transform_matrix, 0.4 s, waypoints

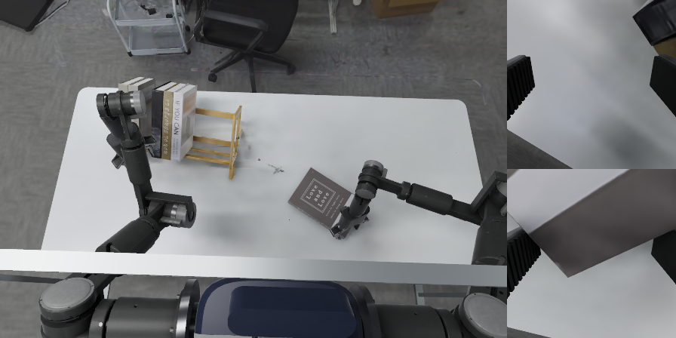R 285 -297 16, -17 -8 -98, 44 -90 0, 74. L 461 417 217, -4 3 -100, 65 -76 -5, 75. Camera 62 51 1269, 34 0 -94, 3 -100 1
right matrix: 0.884 0.435 -0.172 0.285 0.428 -0.900 -0.079 -0.297 -0.189 -0.004 -0.982 0.016; gripper: 0.074
left matrix: 0.757 0.652 -0.042 0.461 0.653 -0.757 0.028 0.417 -0.014 -0.049 -0.999 0.217; gripper: 0.075

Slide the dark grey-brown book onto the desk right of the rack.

right matrix: 0.868 0.481 -0.121 0.312 0.477 -0.877 -0.063 -0.296 -0.136 -0.003 -0.991 0.015
left matrix: 0.756 0.653 -0.042 0.461 0.654 -0.756 0.028 0.417 -0.014 -0.048 -0.999 0.217
